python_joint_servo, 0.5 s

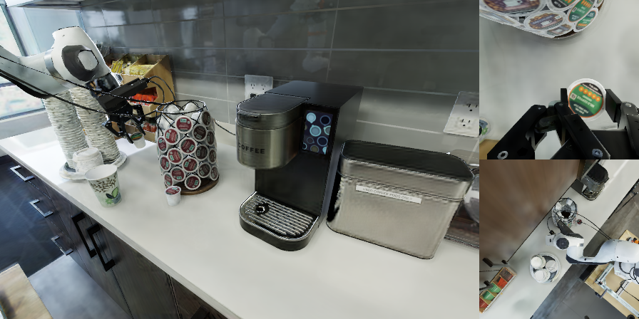R joints 38 1 -14 -124 -20 136 -50, 556 206 155, 27 -13 -95, -96 4 -28, 48. Camera 171 -542 462, 70 54 -47, 60 -80 -3
arm.servo_j([0.668, 0.021, -0.244, -2.156, -0.342, 2.366, -0.875])
arm.gripper.move(0.048)

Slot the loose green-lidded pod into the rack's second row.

arm.servo_j([0.639, -0.276, -0.201, -2.421, -0.516, 2.519, -0.311])
arm.gripper.move(0.030)
